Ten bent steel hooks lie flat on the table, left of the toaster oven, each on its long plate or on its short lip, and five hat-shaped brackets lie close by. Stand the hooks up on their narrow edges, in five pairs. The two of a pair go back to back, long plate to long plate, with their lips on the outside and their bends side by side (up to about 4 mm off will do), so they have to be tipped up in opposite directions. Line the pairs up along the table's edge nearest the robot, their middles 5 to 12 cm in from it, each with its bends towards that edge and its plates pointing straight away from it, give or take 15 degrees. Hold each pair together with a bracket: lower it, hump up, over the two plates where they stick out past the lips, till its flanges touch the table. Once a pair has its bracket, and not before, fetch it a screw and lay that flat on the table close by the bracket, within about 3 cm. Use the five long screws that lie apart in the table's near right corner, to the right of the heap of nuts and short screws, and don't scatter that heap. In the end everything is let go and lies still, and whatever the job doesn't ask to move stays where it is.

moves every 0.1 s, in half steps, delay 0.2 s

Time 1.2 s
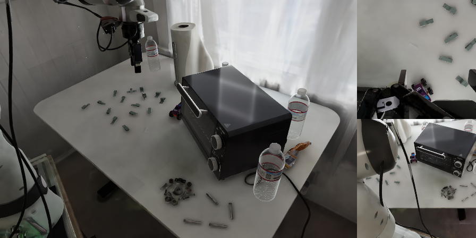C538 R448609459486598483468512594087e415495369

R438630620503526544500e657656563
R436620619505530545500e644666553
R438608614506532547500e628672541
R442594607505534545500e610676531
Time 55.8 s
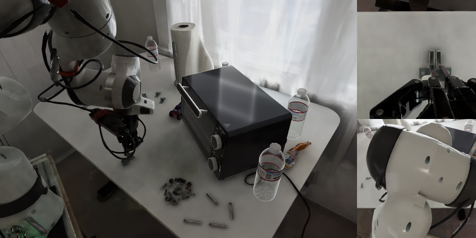C538 R441655399484597482426500567011e437501336

hold
hold
R501502501
R501504501
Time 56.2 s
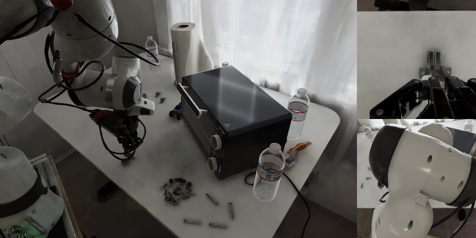C538 R441655399484597482426500567011e438501336

R500506500
R500506500
R500504500
hold
hold
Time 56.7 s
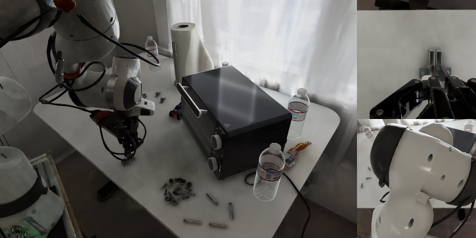C538 R441656399484597482426501567011e439502336

hold
R500504500
R500506500
R500508500
R499510501
R499510501
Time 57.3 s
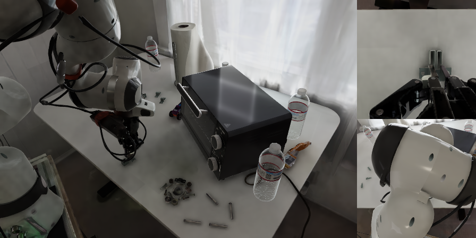C538 R441656399485597482426501567011e439503337

R499510501
R499506501
hold
hold
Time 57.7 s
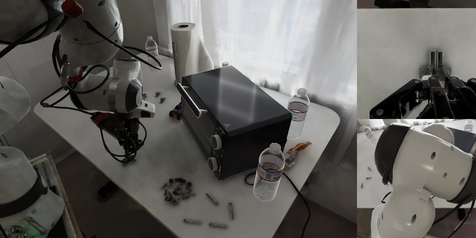C538 R441658399485597482426501567011e440503337

hold
hold
R500500500500500500540
R500500500500500500540
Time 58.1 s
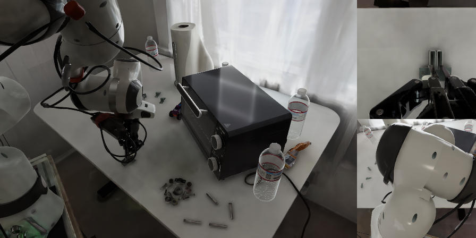C538 R441658399484597482426500567011e441504337

R500500500500500500540
R500500500500500500540
R500500500500500500531
R500500500500500500523
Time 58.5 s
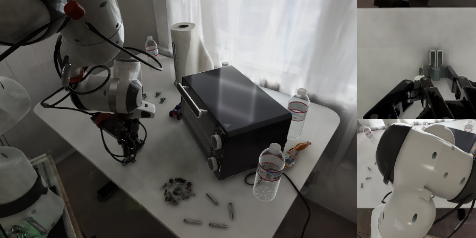C538 R441658399484597482426500567037e441504337

R500500500500500500514
R500500500500500500506
hold
hold
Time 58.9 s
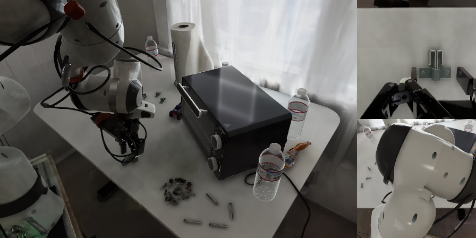C538 R441658399484597482426500567060e441504337

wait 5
R500498500
R500494500
R500486500
R500478500
R498462504500502497500
R496450504499506496500
R488446517495514486500
R478446526492522477500
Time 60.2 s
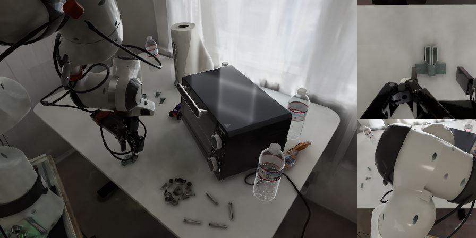C538 R441656402484598484426499568060e440503337

R468456539489530469500
R462464550490536460500
R463474557491540456500
R464478564493542455500e408460601
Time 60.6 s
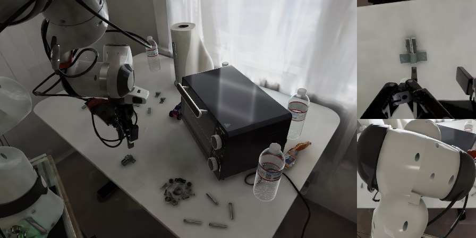C538 R437649411492599486437506577060e432498342

R470480567497542453500
R480480572500542453500
R485484575504542455500
R487486576504542455500
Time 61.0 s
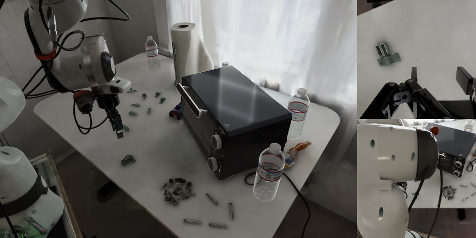C538 R429646422509598484457518588060e424494356

R485492575505542456500
R482496577507542458500
R475502579509542461500
R472510581511542462500
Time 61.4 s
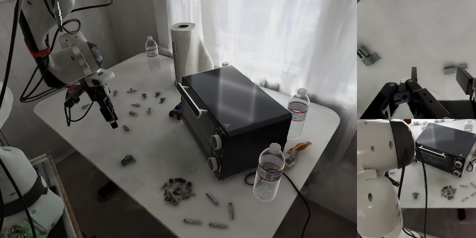C538 R425645433525596486477520595060e419494365

R471516580512542464500
R470522581514540465500
R471530577514538468500
R476536567511534471500
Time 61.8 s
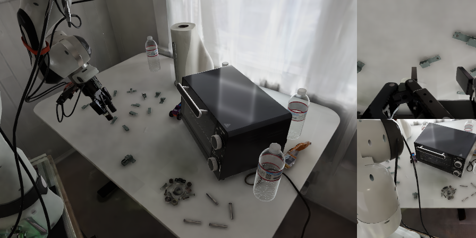C538 R420644446541590488501513599060e419499377

R480538555509530475500
R488542539505522482500
R495542527503518486500
R501538516500514489500
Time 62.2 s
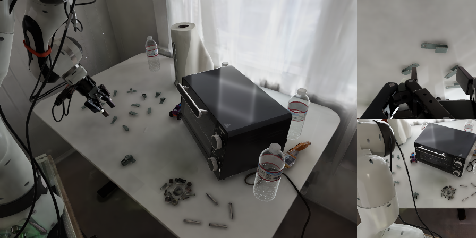C538 R415647457552585488517503598060e418507389

R506526506497510494500e491526531
R506520497496506496500e490516521
R506514494494502497500
R503514492
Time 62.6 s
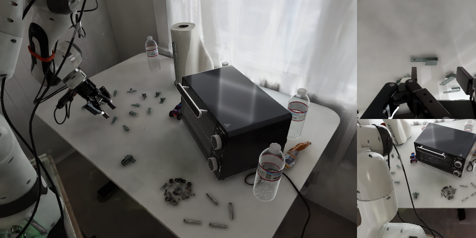C538 R414652461555582488523499597060e418513395

R502518490
R502520490
R502522490e491510514
R500524492e488508514
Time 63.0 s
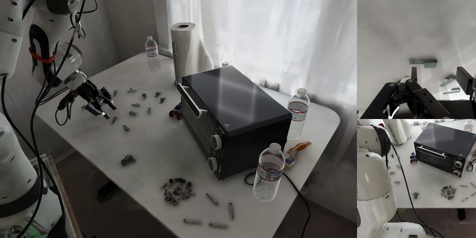C538 R414654461556582487523499597060e417513397

R499518493
R497512491
R497508491
R499508490
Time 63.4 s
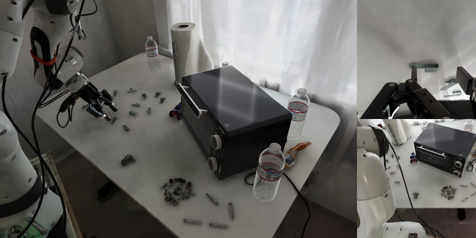C538 R415656461557581487523499597060e415514398

R499508490496502504500
R499508490496502504500
R499506490
R497504491
R497502494
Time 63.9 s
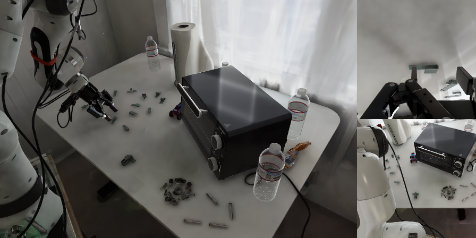C538 R415657460557581487524499597060e415514399

hold
hold
hold
hold
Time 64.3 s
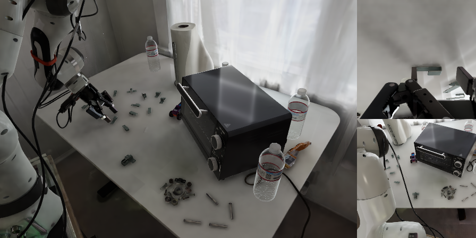C538 R414657460556582486525500597060e415515399

hold
hold
hold
hold
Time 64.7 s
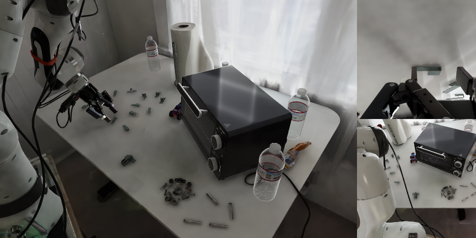C538 R414657460556582485524501597060e415515399

R501500499500502500460
R501500499500502500460
R501500499500500500460
R501500499500500500460
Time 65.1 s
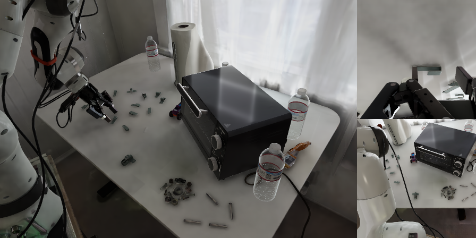C538 R414657460555582485524501597049e415515399

R501500499500500500461
R501500499500500500470
R499500499500500500479
R499500499500500500480
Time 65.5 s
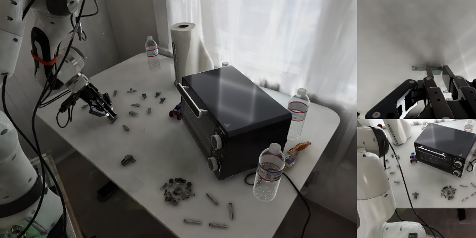C538 R414657460555582485524501597021e415515399

R499500499500500500480
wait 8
R499494499e483490500
R499488499e480486497
R500472497497498500490
R502454496496494498490
R506442489487484498490
R506434480480474499490
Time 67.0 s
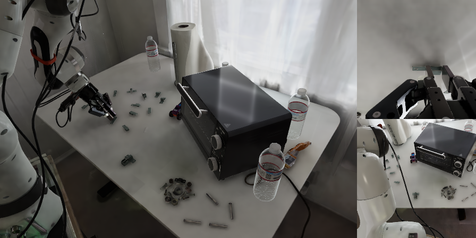C538 R414657459554582484525503597020e415514398

R508442468472466499490
R511452459466462499490
R514464454462460500490
R515470452460460502490
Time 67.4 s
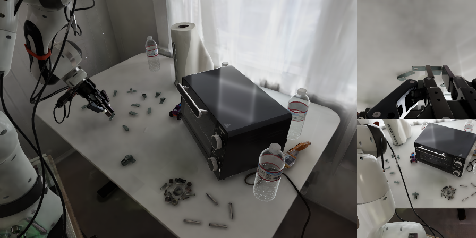C538 R413651458554582483512512598020e413510395

R515474452459460503490
R515472455459460503490
R515472455460460505490
R514472456460460505490
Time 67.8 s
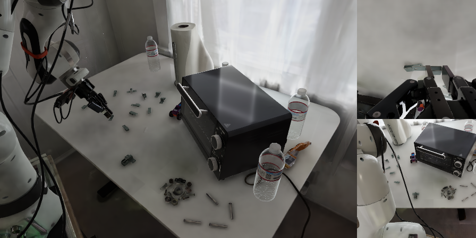C538 R414649453555580478492531595020e413509394

R515472455460460505490
R517472457459460506490
R517472457459460506490
R515474458459460506490
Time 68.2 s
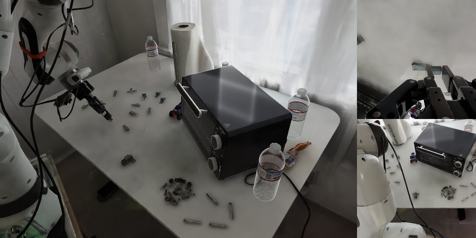C538 R415649448556579474471548583020e414508393

R515474458459460506490
R514474456460460507490
R515476458459462509490
R515476458459462509490
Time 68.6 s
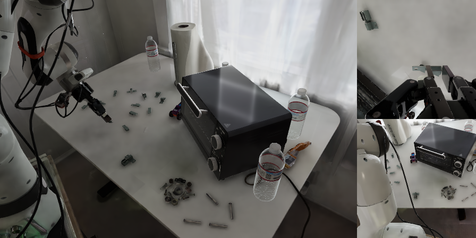C538 R415648442557576469450562561020e415508392

R517476459459462509490
R515478458459462509490
R515480458459462512490
R514482459459464512490
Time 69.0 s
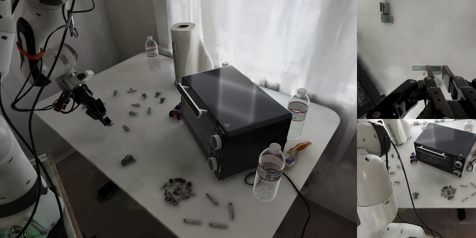C538 R416648437558574465436567537020e416508391

R514482459459464512490
R515484461459464512490
R512486461459466515490
R512488461459466515490
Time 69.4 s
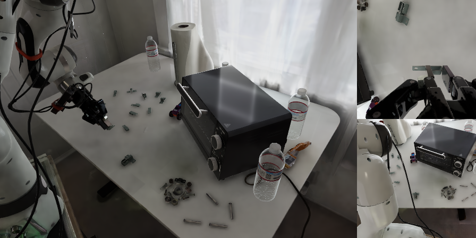C538 R417647432558572462427567513020e417507390

R511490462457466516490
R511492462457466516490
R509494461457468516490
R509496461457468516490
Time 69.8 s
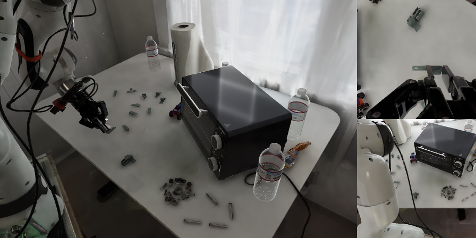C538 R418647426559569458421559486020e418508390

R511496462459468517490
R509496463457468519490
R511496465457468519490
R511498465457468519490
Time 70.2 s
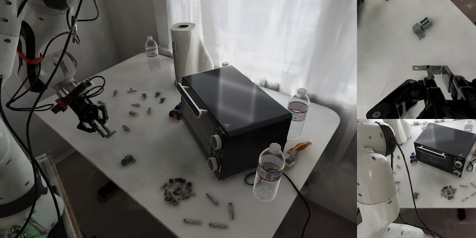C538 R418648420559566453420543458020e420509391

R511498465458470520490
R511500465458470520490
R512508464458470520490
R514514465460472519490
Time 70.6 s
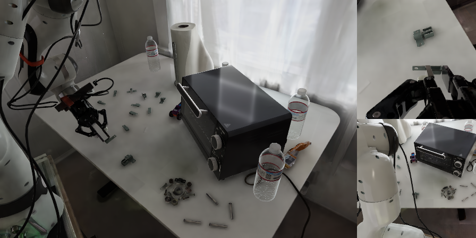C538 R418649415559563449424522439020e423512391

R515512475471478513490
R517516483481484507490
R521518491489488503490
R524518494492490500490
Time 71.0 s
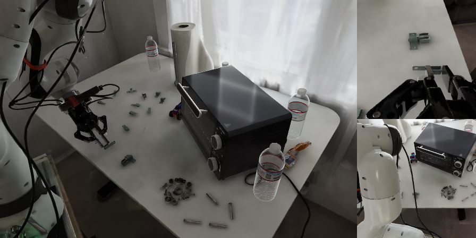C538 R418652410558560446429504429020e425514392

R523518495493492498490
R523516498496494496490
R521514502497494494490
R521512505499496493490
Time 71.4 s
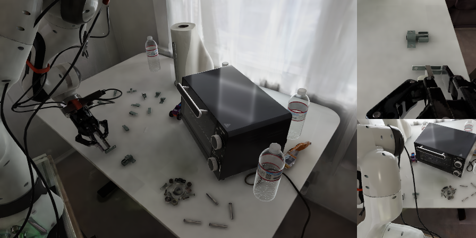C538 R418655408558560445432499427020e427517393

R521510508500496494490
R521508510502496493490
R518508513502496493490
R517506515502496493490
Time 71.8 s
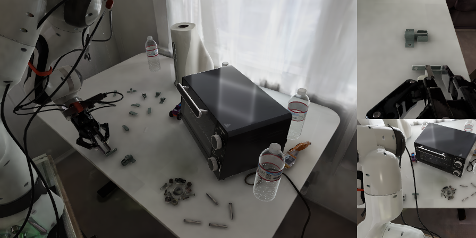C538 R419657406558559444432497427020e428518394

R517504515502496493490
R517502515503496492490
R518500516503498492490
R517500515503498492490
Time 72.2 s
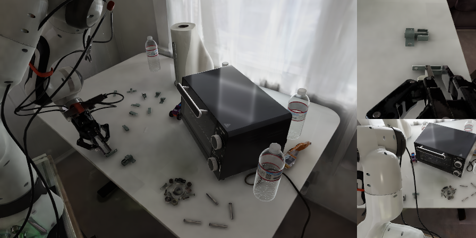C538 R419657406558559444433497426020e428519394

R514498512502498493490
R508498509502498493490
R504498504
hold
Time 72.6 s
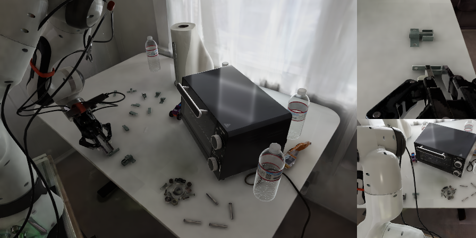C538 R421658408560559445433498426020e428519395

hold
hold
hold
hold
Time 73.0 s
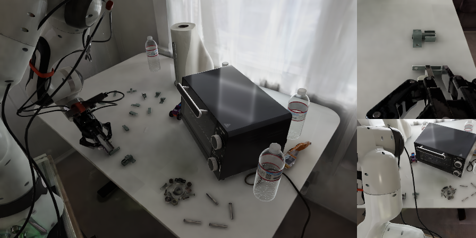C538 R421657408561558446434500425020e427519396

hold
hold
R499500499500500500540
R499500499500500500540
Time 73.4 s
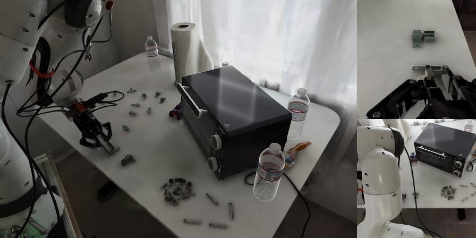C538 R421657408561558446433500425020e427519396

R500500500500500500540
R500500500500500500531
R500500500500500500523
R500500500500500500514
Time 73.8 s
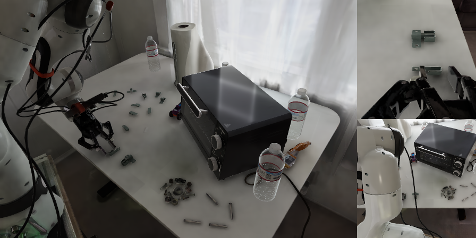C538 R421657408561558446433500425042e427519396

R500500500500500500506
hold
hold
hold
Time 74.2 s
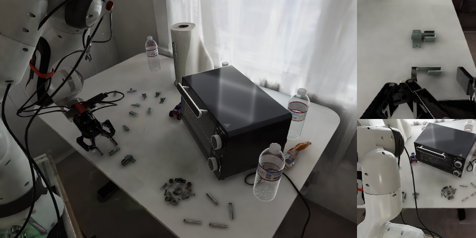C538 R421657408561557446433500425060e427519396

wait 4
R499496501
R497494503
R493486507
R487476512
R478464521498500504500
R472452526497498508500
R468448542490494521500
R472446554484490532500
R476452564479484542500
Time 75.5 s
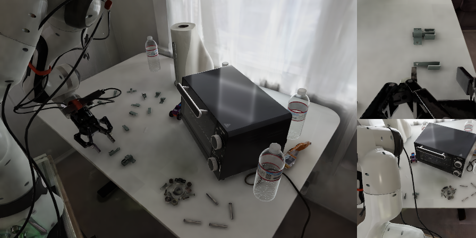C538 R418655411561558447434500425060e427519395

R480460569478482549500
R480468569477480552500
R478474567476478553500
R474480569477476555500
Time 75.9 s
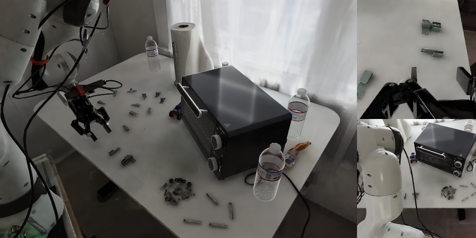C538 R414649421555565447442483420060e427517394

R469486569479476556500
R466490568479474559500
R466492568479474559500
R466494571482474559500
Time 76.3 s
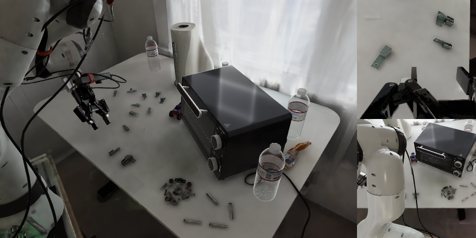C538 R412646432546571447458465416060e430518393

R466494571482474559500
R464494573483472560500
R464494573484472559500
R463496574486470560500
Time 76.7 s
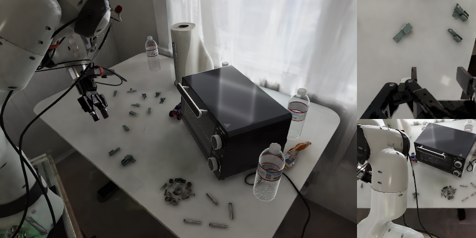C538 R408645442534577447480451415060e433523394

R463496574489470561500
R461498575489468561500
R461498575491468561500
R461500575491468561500
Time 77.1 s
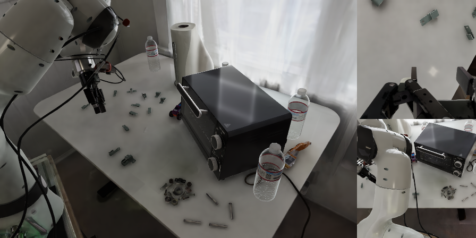C538 R405645453523582447506445417060e436529396

R460500577493468559500
R460502580496466559500
R458502581497466558500
R457502582498464559500
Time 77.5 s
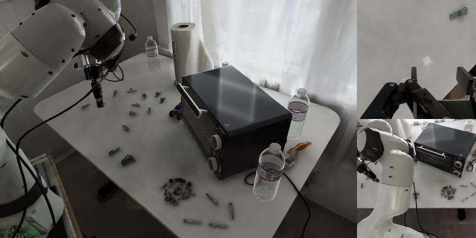C538 R402645463509585448532448421060e438538399

R457502582500464558500
R457502582501464559500
R458504584503464558500
R458504584504466560500
